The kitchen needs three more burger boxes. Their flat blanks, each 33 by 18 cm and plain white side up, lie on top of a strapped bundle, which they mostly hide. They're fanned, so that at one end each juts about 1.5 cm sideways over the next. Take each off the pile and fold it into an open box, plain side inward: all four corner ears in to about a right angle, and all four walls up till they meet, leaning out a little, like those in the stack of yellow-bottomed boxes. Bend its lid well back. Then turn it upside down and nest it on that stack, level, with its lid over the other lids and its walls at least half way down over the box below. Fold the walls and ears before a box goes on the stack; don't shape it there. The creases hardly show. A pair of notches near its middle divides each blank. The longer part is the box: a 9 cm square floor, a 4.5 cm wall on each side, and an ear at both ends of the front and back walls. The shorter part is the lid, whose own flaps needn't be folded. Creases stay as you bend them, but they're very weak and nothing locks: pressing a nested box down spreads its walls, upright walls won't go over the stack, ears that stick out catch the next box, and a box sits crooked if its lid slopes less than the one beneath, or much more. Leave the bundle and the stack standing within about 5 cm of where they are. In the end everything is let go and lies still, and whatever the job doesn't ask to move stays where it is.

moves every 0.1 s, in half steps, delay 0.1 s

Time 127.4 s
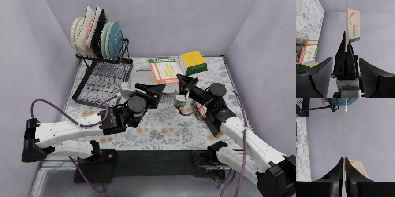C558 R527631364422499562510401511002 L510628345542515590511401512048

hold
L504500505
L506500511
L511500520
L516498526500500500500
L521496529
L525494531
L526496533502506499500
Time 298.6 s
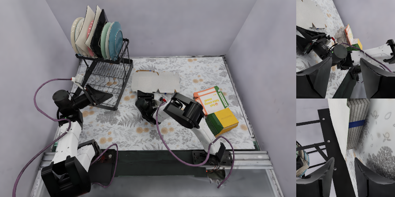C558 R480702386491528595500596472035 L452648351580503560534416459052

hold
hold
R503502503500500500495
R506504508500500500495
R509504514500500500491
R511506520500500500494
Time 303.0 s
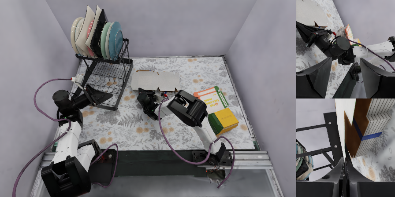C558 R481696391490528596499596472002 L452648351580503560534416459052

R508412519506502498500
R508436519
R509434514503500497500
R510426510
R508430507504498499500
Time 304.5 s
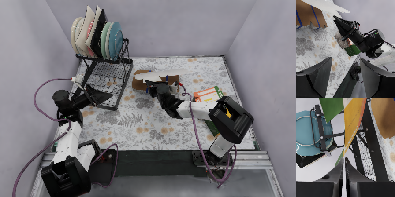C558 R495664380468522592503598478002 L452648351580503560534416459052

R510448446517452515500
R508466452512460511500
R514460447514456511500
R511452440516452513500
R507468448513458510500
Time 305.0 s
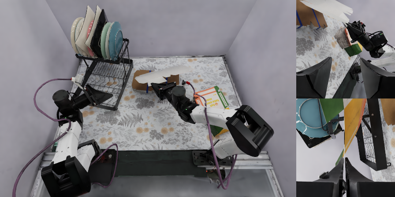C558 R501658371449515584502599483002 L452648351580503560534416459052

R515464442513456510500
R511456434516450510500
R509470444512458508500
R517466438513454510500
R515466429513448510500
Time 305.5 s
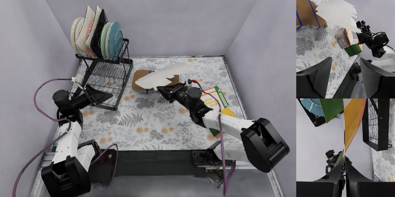C558 R508652362431508572499599489002 L452648351580503560534416459052

R512480442511456507500
R518472434513452507500 L511498501500508500500
R516466425515446509500 L524496501502514499500
R515476436512454506500 L521494501502514499500
R523470433513452507500 L535490502503520497500
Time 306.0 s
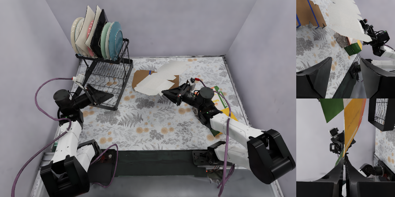C558 R513647352416502554497600493002 L453649351581503558533416458052

R521468421512446508500 L544482503503526497500
R518476434509456508500 L540480501506524498500
R522476436509456508500 L542476502507528499500
R520478435508456507500 L543478499509528498500
R522480444505460506500 L544480498506530498500
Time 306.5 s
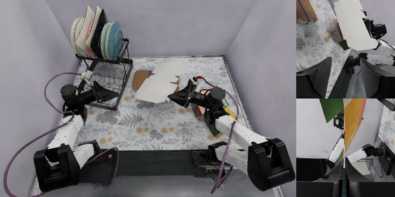C558 R518642342406495534494600499002 L460648352589502546525414455052

R521484452505466506500 L545482495506530498500
R514488457504470505500 L537482495506526498500
R512492467503476503500 L535480495507524497500
R510496477500480503500 L529484495506520498500
R508502488496486501500 L521486494506516498500
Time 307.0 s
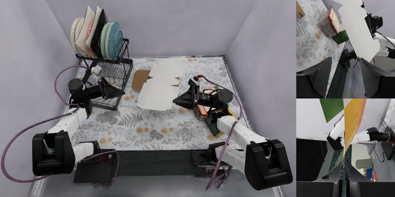C558 R522638334402490517491600503002 L468647353595500532516414451052

R505508496494490499500 L518486493506514498500
R504510502494494499500 L518486493504514499500
R502510506493496501500 L521488494504516499500
R502510509493498501500 L522488495504516499500
R500512510493500501500 L515490496503512500500
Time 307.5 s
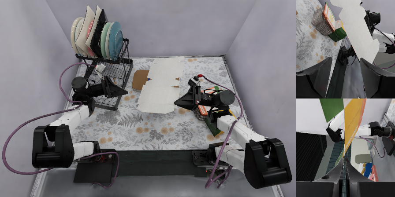C558 R523637332401490511490599504002 L471646353597498525511415448052

R500510510493500501500 L509492495502508499500
R499506506 L503492495
L503494495
L503498495
L503498495
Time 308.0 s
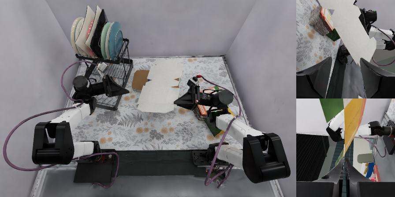C558 R523638333401490511490600500002 L473645353598497522509416447052

L503500495
hold
hold
hold
hold
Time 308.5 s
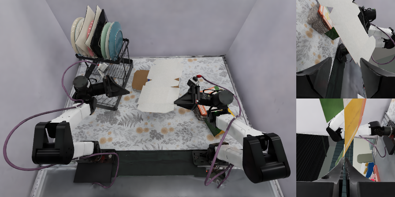C558 R523638333401490511490599501002 L473645352598497520508416447052

hold
L502502496492502499500
L505502493484504500500
L508506488472506497500
L510508484461506496500
L512510480451508493500
L513514474444508494500
L514520473438510493500
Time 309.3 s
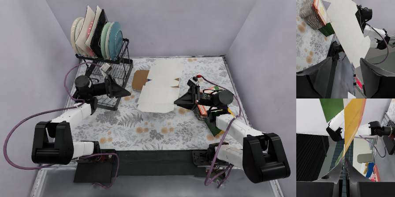C558 R523638333401490511490599501002 L475644350599498516504409459052

L515524470437510495500
L520528471437508495500
L524526473442508495500
L539520479452506495500
L550518488461502496500
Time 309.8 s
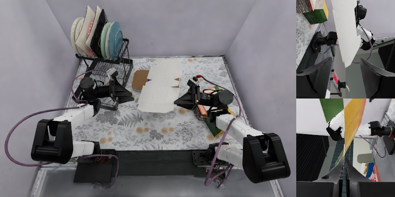C558 R523638333401490511490599501002 L479645345600498509499401489052

L564512500473498499500
L574510509482494499500
L576506518490490500500
L575500526493488501500
L550496529496486501500
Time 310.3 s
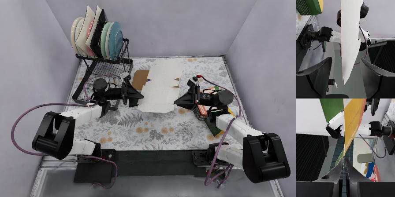C558 R523638333401490511490600500002 L493647342600498503498400502052

L540496527497486500500
L534500524496486501500
L526488520497490503500
L517474515498492501500
L503464516498492501494
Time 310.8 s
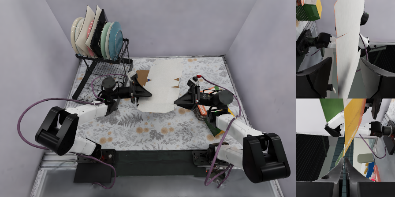C558 R523638333401490511490600500002 L501645344600499506498400503052

L499460511498492501494
L495462507498494501489
L497464505500494500489
L497478505500494500489
L497488505498494501489
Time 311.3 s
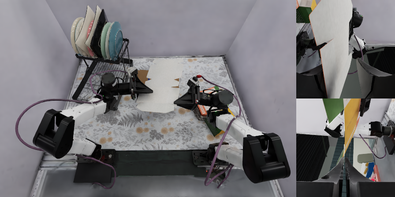C558 R523638333401490511490600500002 L502639345600498507498400503037

L495492504498494501489
L495490504500494500489
L495488504503496500489
L495488504503496500489
L496488501503496500489
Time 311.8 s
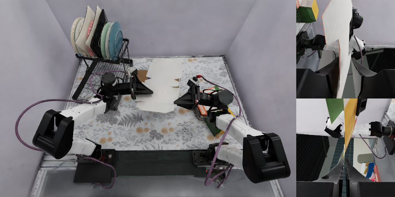C558 R523638333401490511490600500002 L502639345600499508499400505019

L498492501503496500491
L498498501503498500493
L500502503501500502495
L500504503
hold
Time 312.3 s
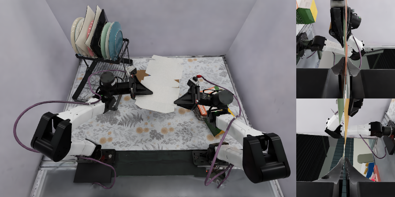C558 R523638333401490512490599500002 L501638345600499509499400503002

L500504500
L500504500
L500504500
L500504500
L500504500
hold
L501504502
L501504502
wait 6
R502498499502500499523
R502498499502500499523
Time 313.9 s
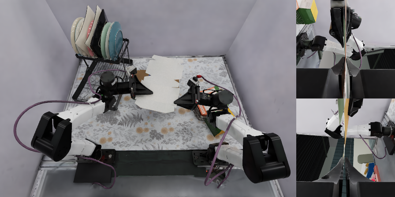C558 R523639333401490512490600500003 L502638346600500509499400503002

R502498499502500499519
L499496498
L497494497
L497494497
L499494496
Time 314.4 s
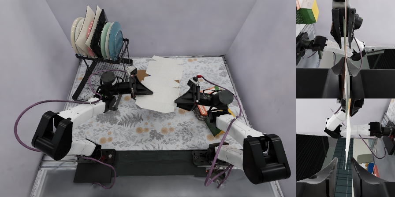C558 R523639333401490512490600500023 L502639346600500509500400504002

R493498511499508496500 L505496493502492499500
R486496524498518494500 L512496490502484499500
R481494536498528491500 L516496487502480499500
R479492548497534490500 L517504486499478498500
R478498549494532489500 L513512494496478501500
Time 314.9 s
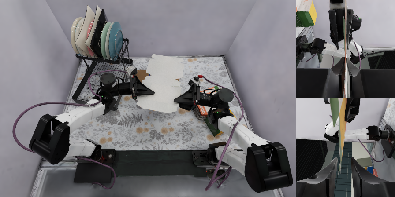C558 R522638334402493519493600501023 L504636344599498513498400501002

R482504548492528491500 L510520502494478502500
R486504543494526492500 L508518504494480502500
R486498537497522493500 L506518501496482501500
R487492531499522493500 L506516498496482501500
R487488528502520493500 L506512495498484501500
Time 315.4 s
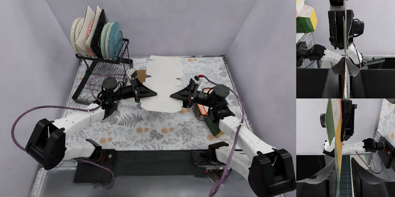C558 R520639340406500533499600497023 L506637343597499523498400502002

R489486522503516495500 L505512496498486501500
R491486518503510497494 L500512500498490501500
R490488513504506499494 L498514501498494501500
R491486508504502502489 L497514500
R491486505504502502490 L497510497
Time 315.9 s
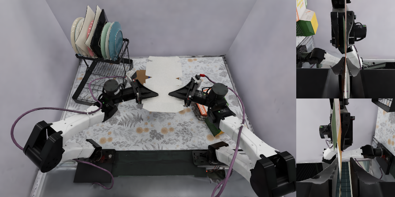C558 R519639343408503540501600496018 L507637343596500528499400502002

R491488505504500502491 L497508497
R493486503504500502494 L497504497
R493486503504498502495
R493486503504498502495 L500496497
R494488502 L500494497
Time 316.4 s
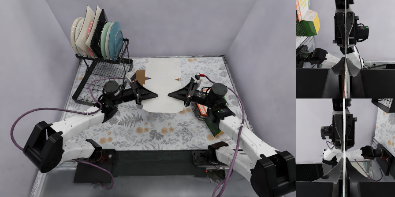C558 R518639343409503540502600496002 L507639343596501529500400503002

R496490501 L502496496
R497492500 L502498496
R497494500501500502504 L502500496
R497496500 L503502497
R497496500 L503502497
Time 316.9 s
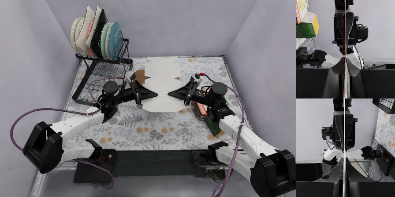C558 R518638344408502540501600498002 L506638344595499530499400502002

L503502497
L502504496
L502504496
L502504496
L503504497
L502504496
L502504496
L502504496
L503504497
L502504496
L502504496498502501529
L502504496498502501529
L503504497498502501523
L502504499
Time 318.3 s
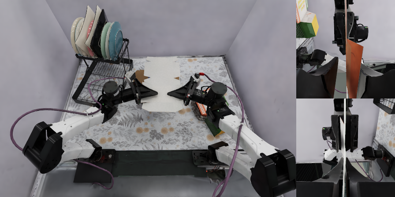C558 R517638344408502540501600498002 L506638343595499530498400502029

L502506499
L502506499
L503506500
L492508499
L482512499497498503500
L461516493
L440516489
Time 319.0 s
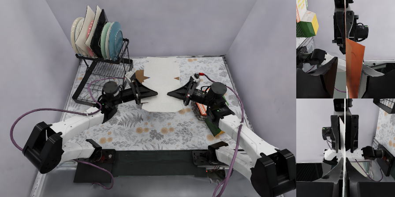C558 R517638344408502540501600498002 L506638342596499529498400502030

L419510483
L410506478
L432508480
L439516472494498502495
L442526470493496503495
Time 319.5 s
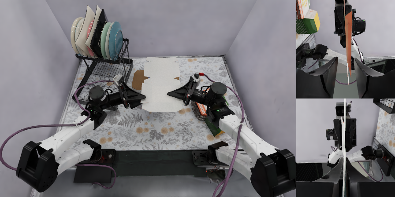C558 R517638344408502540501600498002 L493638338595497531497400499030

L454542462490482503489
L474546459491472502489
L510544461490460503489
L532542476487448503490
L537534504487440506492
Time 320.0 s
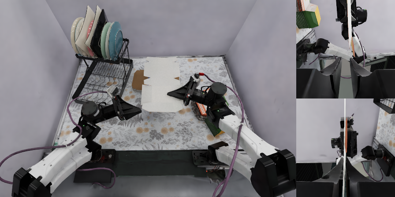C558 R517638344408502540501600498002 L489641324594494535495400496013

L531538532485432507494
L529520551488424510495
L531496554493422508500
L522476556497436505500
L509442565503446497500
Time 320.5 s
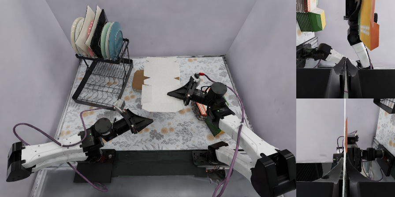C558 R517638344408502540501600498002 L502647316585503552501400503000

L487420567505458491500
L482416548506472488504
L485426535504482492500
L487446531502486496500
L488460533500488500500
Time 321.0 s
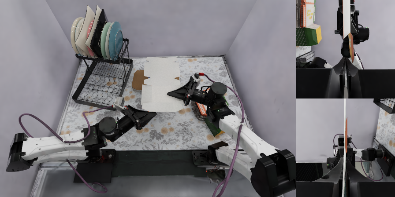C558 R517638344408502540501600498002 L503638322576500565499400502000

L490466532501488502500
L491472528501490502500
L494478521500492500500
L491480518502494499500
L493480516502494499500
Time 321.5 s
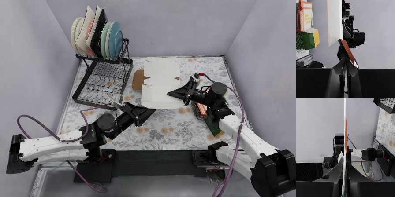C558 R517638344408502540501600498002 L502635325574500567499400502000

L493480516502494499500
L494482515
L494482512
L496486508
L498494504
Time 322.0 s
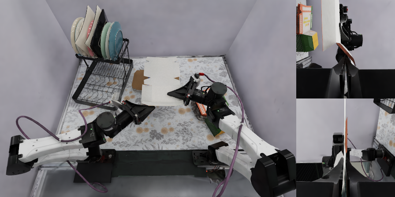C558 R517638344408502540501600498002 L501633326573499568498400501000

hold
hold
hold
hold
L498490507497498500500
L496480514494494499500
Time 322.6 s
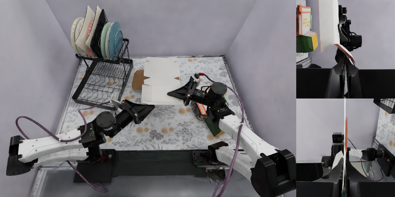C558 R517638344408501540501600498002 L501632327573499569498400501000

L495478517494496499500
L498484517493498498500
L500502513494498499500
L505510506493500501500
L501510494494502499500
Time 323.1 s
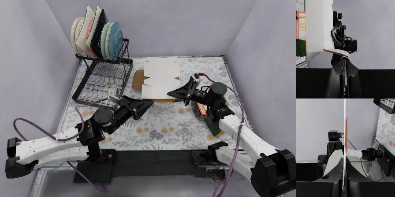C558 R517638344408501540501600498002 L500628330570500571498400501000

L491506486
L470512478496504498500
L453526474496506498500
L457530478496506498500
L472552491494510505500
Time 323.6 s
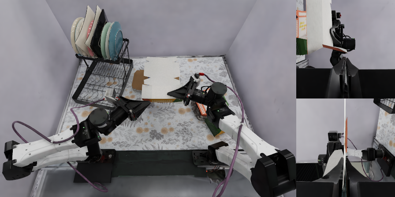C558 R517638344408501540501600498002 L495626328571497570495400500000

L491566508492512509500
L505572519490512513500
L509558518492512509500
L514536514493512503500
L517528515494512502500
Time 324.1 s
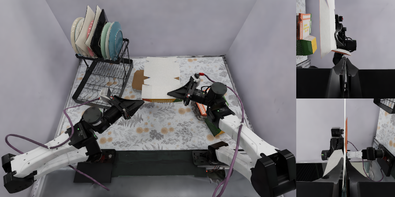C558 R517638344408501540501600498002 L490630331572499570497400501000

L516520510494510499500
L513510507497508497500
L513500507498506494500
L512494508499504493500
L512490511499504493500
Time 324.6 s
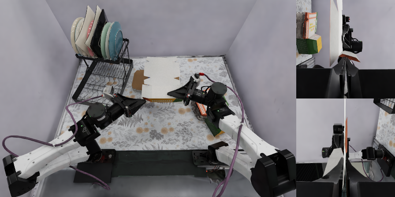C558 R517638344408501540501600498002 L492634334574504568501400504000

L512484511501504492500
L512478508502502490500
L510474502504502489500
L507474499504502489500
L503474497504502489500
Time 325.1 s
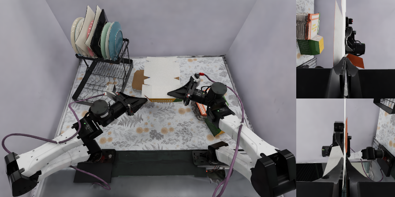C558 R517638344408501540501600498002 L494635337574506567503400506000

L503474497504502489500
L503476497504502489500
L503476497504502489500
L503478497502502490500
L503486497501502494500
